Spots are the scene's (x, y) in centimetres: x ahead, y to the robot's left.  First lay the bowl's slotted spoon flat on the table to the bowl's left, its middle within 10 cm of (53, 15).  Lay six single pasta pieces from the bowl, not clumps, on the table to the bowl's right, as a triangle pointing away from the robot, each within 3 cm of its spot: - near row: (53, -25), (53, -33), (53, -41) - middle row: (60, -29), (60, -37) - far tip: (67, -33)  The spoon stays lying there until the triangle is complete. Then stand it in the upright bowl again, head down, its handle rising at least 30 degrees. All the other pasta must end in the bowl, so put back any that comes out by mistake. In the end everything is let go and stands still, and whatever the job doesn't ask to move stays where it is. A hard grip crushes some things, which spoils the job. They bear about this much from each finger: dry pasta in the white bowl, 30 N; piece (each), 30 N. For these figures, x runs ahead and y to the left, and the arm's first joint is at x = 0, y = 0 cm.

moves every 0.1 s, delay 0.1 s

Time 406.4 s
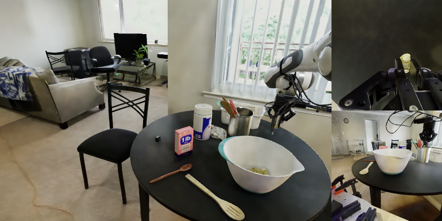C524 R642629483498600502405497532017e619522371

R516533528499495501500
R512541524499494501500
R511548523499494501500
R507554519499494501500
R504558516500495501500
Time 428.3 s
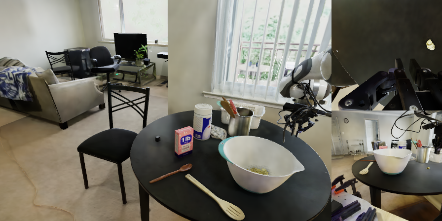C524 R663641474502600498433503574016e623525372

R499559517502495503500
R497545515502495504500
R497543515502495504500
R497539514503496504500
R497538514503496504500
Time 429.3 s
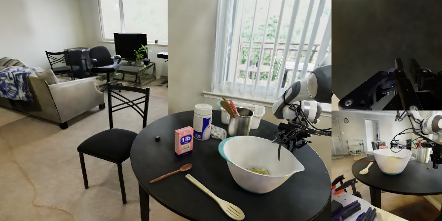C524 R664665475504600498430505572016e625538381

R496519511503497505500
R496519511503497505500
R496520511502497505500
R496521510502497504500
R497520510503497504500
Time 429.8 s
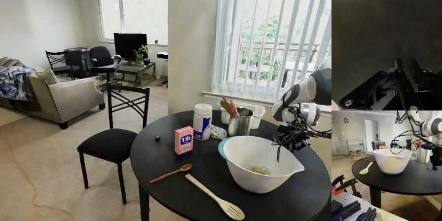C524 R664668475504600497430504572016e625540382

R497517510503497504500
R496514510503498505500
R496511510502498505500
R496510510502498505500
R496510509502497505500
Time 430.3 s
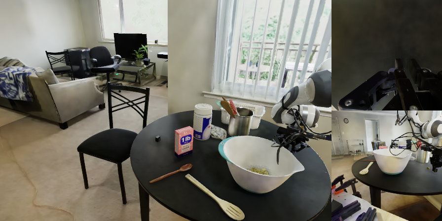C524 R664670476504600498430504572016e625542383

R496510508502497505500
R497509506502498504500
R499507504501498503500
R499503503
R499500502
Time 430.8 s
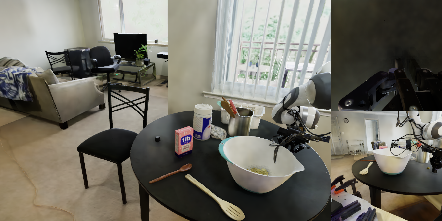C524 R664673478500600500429500570016e627544383

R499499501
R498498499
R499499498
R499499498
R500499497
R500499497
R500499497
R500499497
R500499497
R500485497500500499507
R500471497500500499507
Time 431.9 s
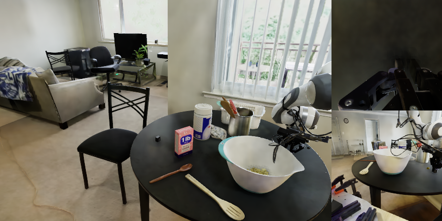C524 R663672479499600500428499570018e627543383

R500452497500492500505
R499438495501484500500
R499428492501477500500
R500424489501474500500
R497432485502473500500
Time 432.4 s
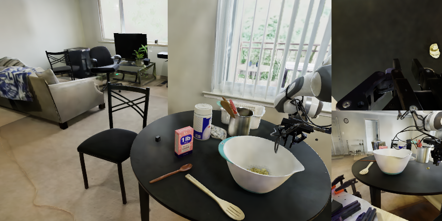C524 R663653481498600503417496556023e627535379

R494441483502472500500
R487453478502472500500
R481462475502472499500
R473470471502472499500
R467475468503472498500
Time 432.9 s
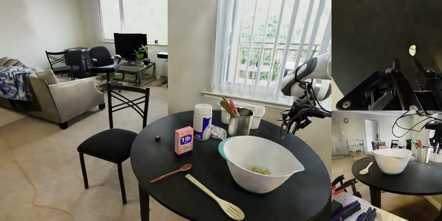C524 R658635478494600507403493524023e627522369

R463481466503473498500
R461485465504475497500
R468490469504480497500
R469493469505481496500
R469495469506480496500
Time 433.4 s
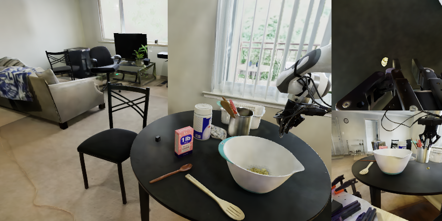C524 R643631470490599508401491494023e624513361

R472496471505482496500
R470496471505481496500
R468495471506480496500
R472495474506482496500
R469494473506482496500
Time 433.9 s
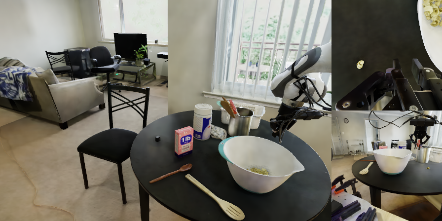C524 R630631461489599509405492470023e621507353

R467494473507481496500
R471494476507483496500
R468494475507482496500
R466494474507481496500
R469494476507483497500
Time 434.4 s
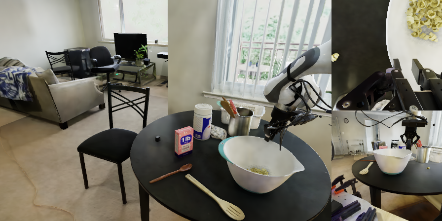C524 R617631453489599512414496449023e618503346

R467495476507483497500
R465496476507483497500
R465497477507484498500
R463501477508481498500
R463505478509478497500
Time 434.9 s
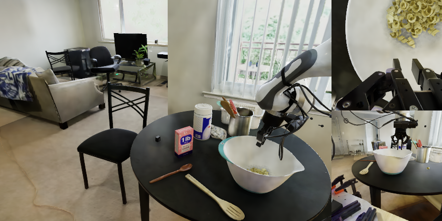C524 R603632444488598514428501430023e615501341

R469512482509476497500
R473517487510475496500
R482527495510475496500
R488536502510475496500
R494531506507482498500
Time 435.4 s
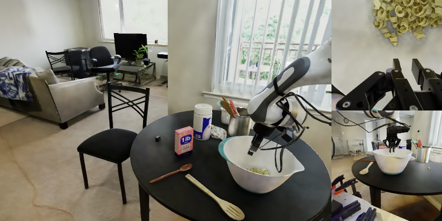C524 R592640438486597519454511412023e613501341

R496534511506486498500
R497532514506488499500
R497530516506490499500
R496527516505491499500
R496520516504494500500
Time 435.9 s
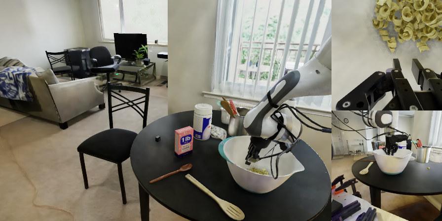C524 R591652438486597520470515406023e613505350

R496516517504496500500
R496512517504498500500
R497511516503499500500
R497510515503499500500
R497510515503499500500
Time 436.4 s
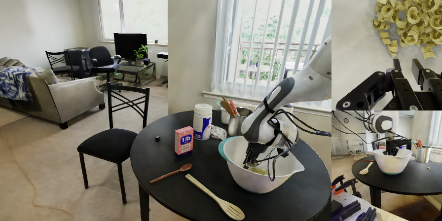C524 R591657439485597520472515405023e614509356

R497510515503499500500
R497509514503499500500
R497506513503499500500
R497504513503499500500
R498501512503499500500
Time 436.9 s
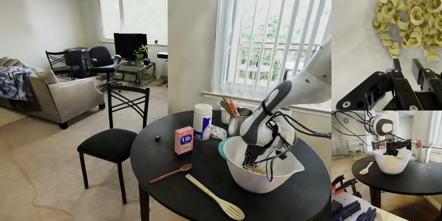C524 R590660440485597520472515405023e614511359

R498500512503499500500
R498499511503499499500
R498500511503499499500
R498500509
R499501506
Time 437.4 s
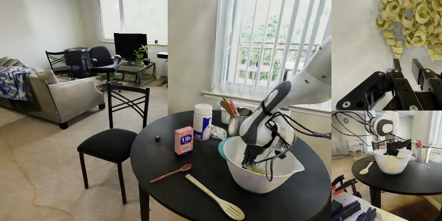C524 R590660442485596522474517405023e614512360

R499501503
hold
hold
hold
hold
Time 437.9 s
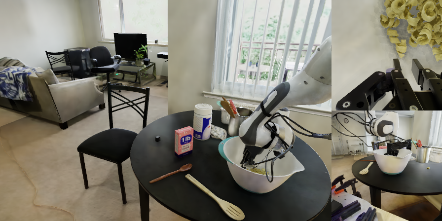C524 R589661443485596522474518405023e614512360

hold
hold
hold
R502510501
R503518502
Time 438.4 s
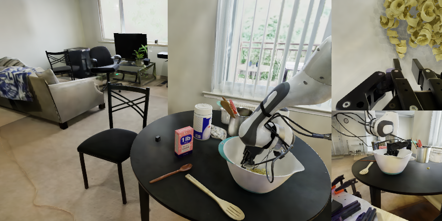C524 R590661443485596523473518405023e614513361

R503525503
R502523503
R500521505
R499517506
R498513506
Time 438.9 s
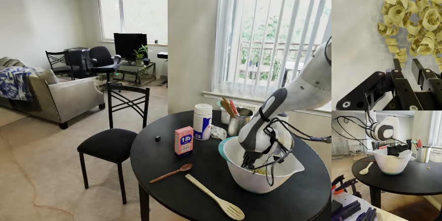C524 R591667444486596522473518405023e615516365

R498510505
R498508504
R499507503
R499506502
R500506502
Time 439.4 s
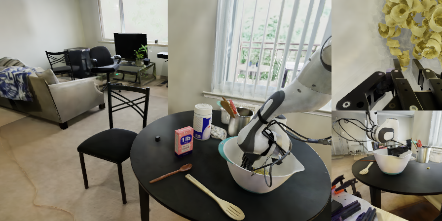C524 R590670445485596522473518405023e614518367

R499505500497500499500
R498505498494500497500
R497505495492500496500
R495504493491500495500
R495502492493500492500
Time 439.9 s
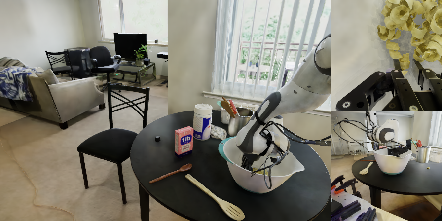C524 R590672444489598518473515405023e609519367

R497500491495500489500
R498499491496500491500
R497500492497500494500
R498500492497500498500
R499500493497500500500
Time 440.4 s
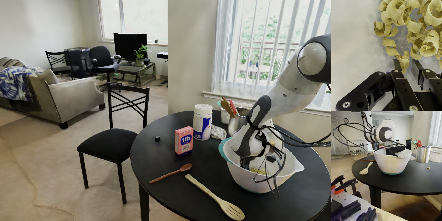C524 R589672444499599516475515405023e600519366

R500500494497500500500
R500500494497500500500
R500500494497500500500
R500499494
R500499496
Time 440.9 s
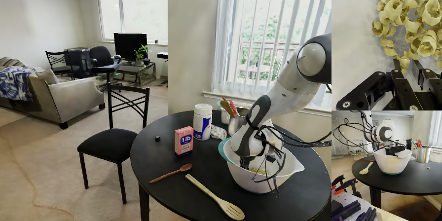C524 R589672442499599514475513404023e600519366

R500498498
R500498500
R500498500
R500498500
R500498500
hold
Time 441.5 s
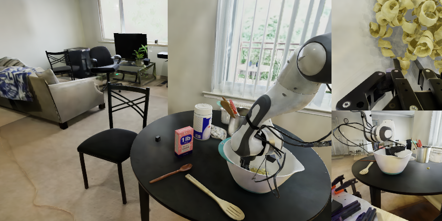C524 R589672442499599513475513404023e600519365

hold
hold
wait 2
R500500499500500500493
R500500500500500500493
R500500500500500500495
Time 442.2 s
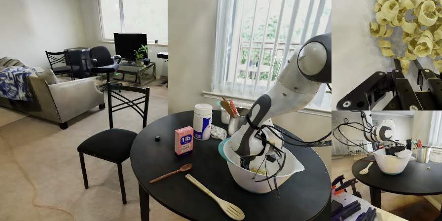C524 R589672442499599513475513404016e600518365

hold
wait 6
R500494499
R500488499
R500485498
R501483497
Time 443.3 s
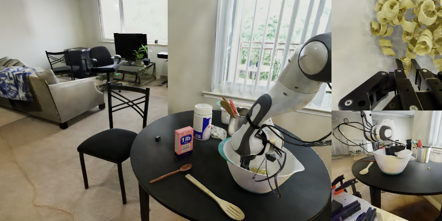C524 R589670442499599514475513404016e600517364

R501487497
R502492497
R502497497
R503500498
R502501499
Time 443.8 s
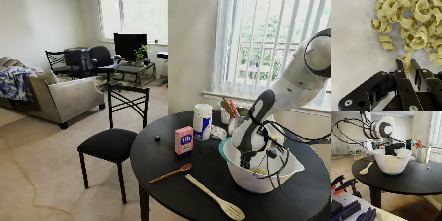C524 R589667441499599514474513404016e601515362

hold
hold
hold
hold
hold
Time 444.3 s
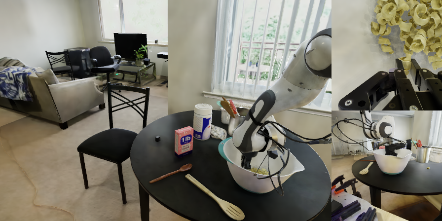C524 R589667441499599513474513404016e601515362

hold
hold
hold
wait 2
R500486499
R500472497
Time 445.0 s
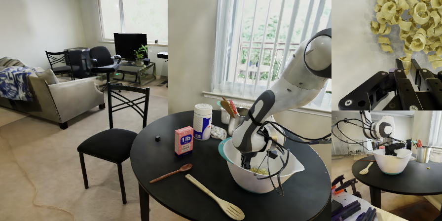C524 R589666441499599513475513404016e601513360

R500450495500502501500
R500433492499504501500
R503422489499506501500
R506417487498508501500
R522427495498509502500
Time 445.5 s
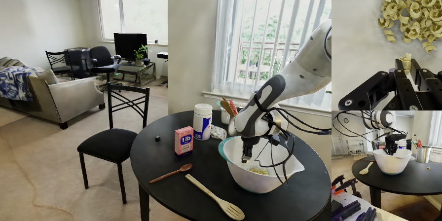C524 R590645442500599511469511405016e604506349

R537438504498510502500
R546461512498508501500
R548480519499507500500
R545492524499505500500
R531500521
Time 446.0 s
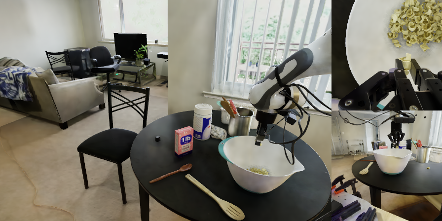C524 R605627444500600510457508410016e611500339

R530504524499500500500
R531507527498500501500
R537508531498501501500
R529508528
R530508529499501502500
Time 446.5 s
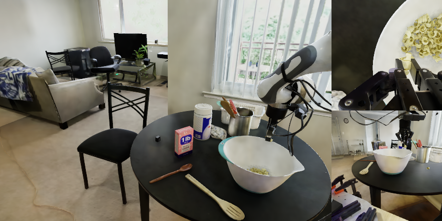C524 R618626450501600508453507412016e613501343

R530508530499501502500
R535508533499502503500
R527508528
R529509529499501503500
R530509531499501503500
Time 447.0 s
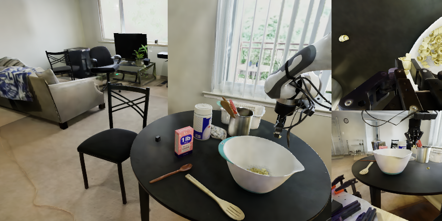C524 R630626456502600506448506415016e614505349

R535509534499501503500
R528509529
R530510530500500503500
R531511531500501503500
R535511534500501503500
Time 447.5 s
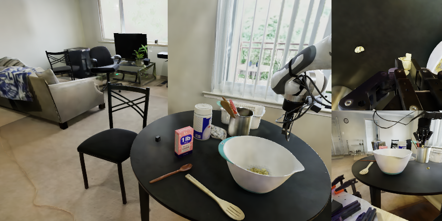C524 R643626463502600505444505417016e617509356

R527511530
R528518530500501503500
R529523531499502503500
R533527533499502503500
R526525529500501503500
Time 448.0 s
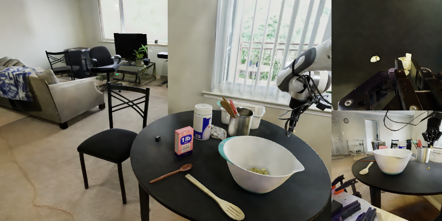C524 R655628470502600503439504421016e620515363

R521535527500501503500
R516543524500502503500
R514551523499503504500
R510542520500502504500
R506546518501503503500
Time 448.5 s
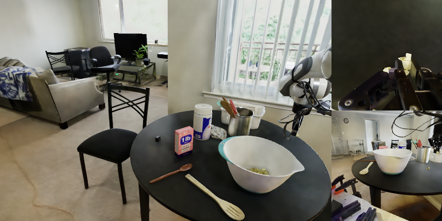C524 R663639474503600500435502424016e623524371

R501549516501503503500
R498555515502504503500
R497546515503503503500
R498548514503503503500
R498546514503504503500
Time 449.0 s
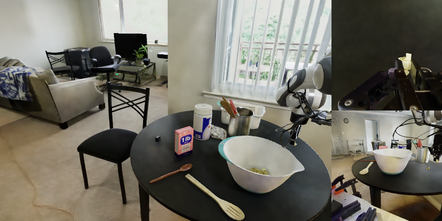C524 R664652474503600497433500426016e624532377

R498545514503504503500
R498542514503504503500
R498538514503503503500
R498529513504502503500
R498526513504502503500
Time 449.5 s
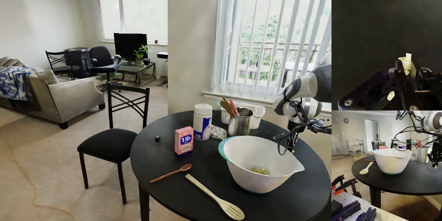C524 R664663475503600496431499428016e625538381

R498524512504502504500
R498523512504502504500
R498524512504501503500
R498524511504501503500
R497525511504501503500
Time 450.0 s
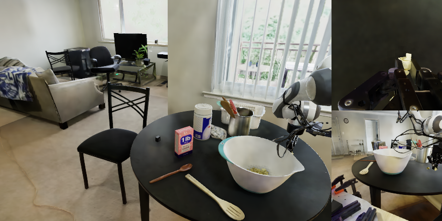C524 R664666475503600496431499428016e625540382

R497524511504501503500
R497521511504501503500
R497518510504501503500
R497515510504501504500
R497514510504501504500
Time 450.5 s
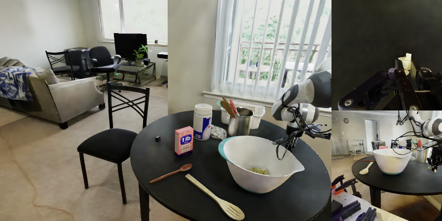C524 R664669475503600496431499428016e625542383

R498513510504501504500
R497514509504501503500
R498513508503501503500
R499510505
R500505504
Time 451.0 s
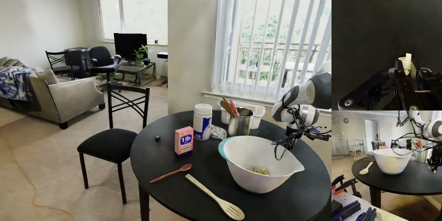C524 R663672477500600499429499430016e627544383

R500500502
R500498501
R499497500
R499498498
R499499497
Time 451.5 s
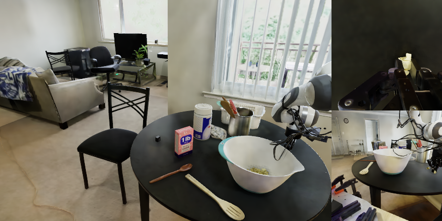C524 R664672479499600500430499429016e627545384

R499499497
R499499497
R499499497
R499499497
R499499497
R499499497500500500507
R499499497500500500507
R499499497500500500505
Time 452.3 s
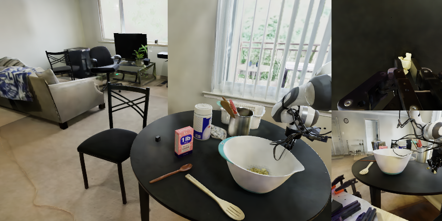C524 R664673478499600500430499429024e627545384

R499498498
R499498498
R499497499
R500498499
hold
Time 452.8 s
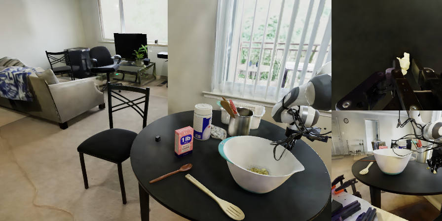C524 R663672478499600499430499429023e627545384

hold
hold
R500487501
R500473501
R500451501501495500500
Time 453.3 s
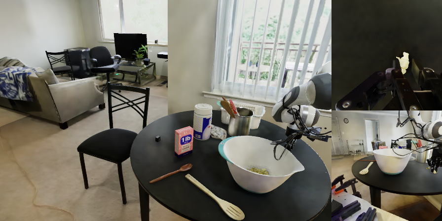C524 R664670478499600500430500429023e627542382

R500434498501490500500
R499423494501486500500
R499418490500484499500
R489424481501481498500
R478431473501478498500
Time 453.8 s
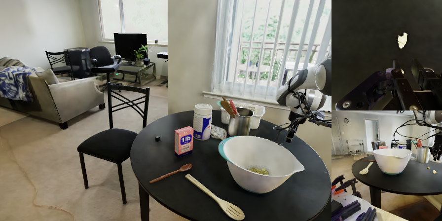C524 R662644481498600507442504419023e626529375

R467452467500480498500
R462469463500482497500
R461481463500484497500
R475491472500489497500
R476496474501491496500
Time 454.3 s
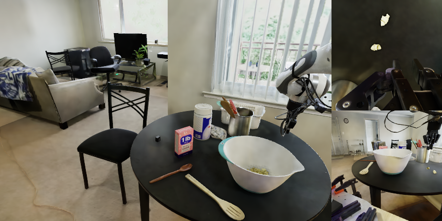C524 R647630471496600508461506408023e622514362

R477498476501491496500
R471498475502490496500
R478497481502492496500
R477495480502492496500
R476495479502491496500
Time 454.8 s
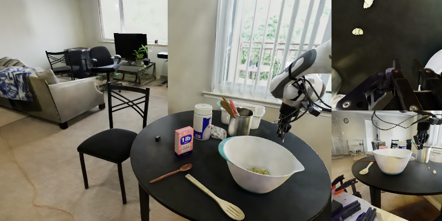C524 R635631463496599510471509405023e619508355

R471495478503490496500
R479495483502492496500
R477495483502492496500
R476494482503491496500
R471495481503490496500
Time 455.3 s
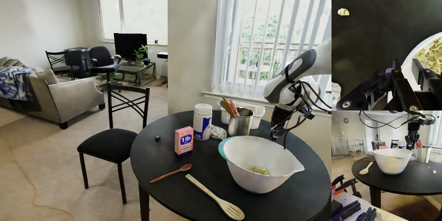C524 R623631455497599512482511402023e616504348

R479495485503492497500
R477495485503492497500
R476495485503492496500
R471496483503491496500
R478496488503493497500
